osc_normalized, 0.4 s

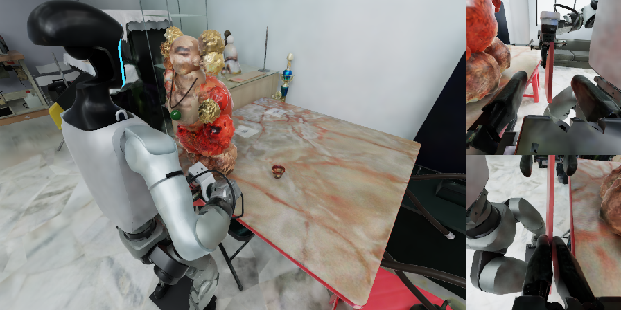R 133 -89 364, 2 84 -54, 100 -2 2, 4. L 134 33 390, 0 -100 1, -100 0 -1, 60. Camera -192 -468 854, 67 46 -58, 57 -82 0

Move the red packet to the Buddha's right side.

[-0.014, -0.206, 0.102, -0.135, -0.040, -0.024, 1.00, 0.083, 0.447, 0.071, -0.054, 0.269, 0.347, -0.80]
